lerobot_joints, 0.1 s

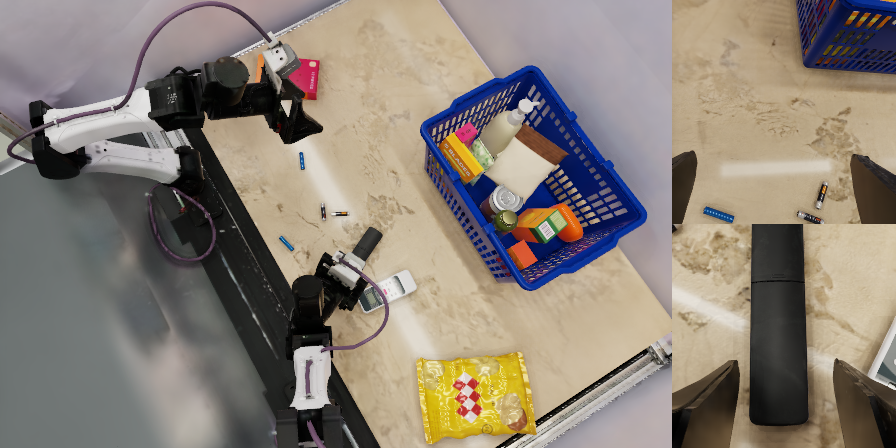R joints 64 79 20 24 34 20, 212 -65 46, 80 36 -49, 42 -91 1, 56. L joints -18 47 53 -27 -6 -19, 284 216 275, 91 -20 -37, -9 -96 28, 89. Camera 104 -206 1184, 12 21 -97, 86 -51 -1
{"right_j1.pos": 63.7, "right_j2.pos": 78.6, "right_j3.pos": 19.6, "right_j4.pos": 24.2, "right_j5.pos": 33.8, "right_j6.pos": 20.5, "right_grip.pos": 63, "left_j1.pos": -18.4, "left_j2.pos": 47.3, "left_j3.pos": 52.6, "left_j4.pos": -26.7, "left_j5.pos": -5.8, "left_j6.pos": -19.5, "left_grip.pos": 100}

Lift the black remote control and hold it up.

{"right_j1.pos": 64.5, "right_j2.pos": 82.7, "right_j3.pos": 18.1, "right_j4.pos": 30.1, "right_j5.pos": 34.3, "right_j6.pos": 21.0, "right_grip.pos": 63, "left_j1.pos": -18.4, "left_j2.pos": 47.3, "left_j3.pos": 52.6, "left_j4.pos": -26.7, "left_j5.pos": -5.8, "left_j6.pos": -19.5, "left_grip.pos": 100}
